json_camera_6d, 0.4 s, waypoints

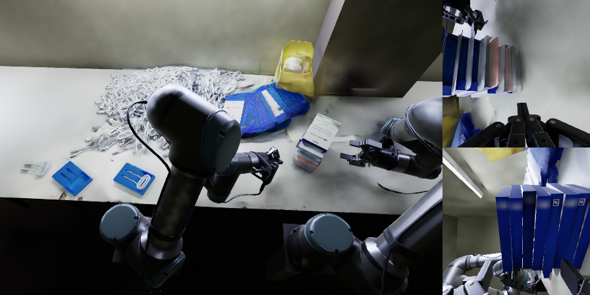R 482 6 967, -95 -26 18, 1 54 84, 88. L 238 58 1012, 75 3 67, -34 87 34, 0. Camera 939, -1 -54 -84
{"right": {"position": [0.482, 0.006, 0.967], "rotation": [0.312, -0.801, 0.511, 0.011, 0.541, 0.841], "gripper": 0.088}, "left": {"position": [0.238, 0.058, 1.012], "rotation": [0.570, 0.485, -0.664, -0.344, 0.874, 0.343], "gripper": 0.000}}

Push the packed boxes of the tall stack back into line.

{"right": {"position": [0.482, 0.006, 0.967], "rotation": [0.312, -0.801, 0.512, 0.011, 0.542, 0.841], "gripper": 0.088}, "left": {"position": [0.274, -0.044, 1.031], "rotation": [0.648, 0.095, -0.756, -0.375, 0.903, -0.208], "gripper": 0.000}}
